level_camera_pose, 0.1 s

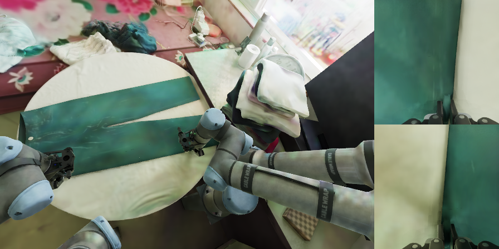R 178 724 258, 0 100 0, -36 0 93, 11. L -360 728 109, 0 100 0, 35 0 -94, 11. Camera 749, 18 86 47, 98 -20 0
R544681315500600500464500593011 L410682277500600500535500406011

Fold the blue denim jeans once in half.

R544675315500600500465500593000 L410678278500600500535500406000
